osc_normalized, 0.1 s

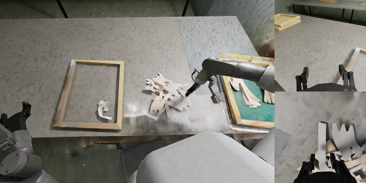R 357 -339 79, -2 8 -100, -32 94 9, 35. L 440 492 298, 90 36 -25, 37 -93 0, 72. Camera 131 74 791, 43 -14 -89, -31 -95 0

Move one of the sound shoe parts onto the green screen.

[-0.003, 0.006, -0.059, 0.000, 0.000, 0.000, 0.05, 0.000, 0.000, 0.000, 0.000, 0.000, 0.000, -1.00]
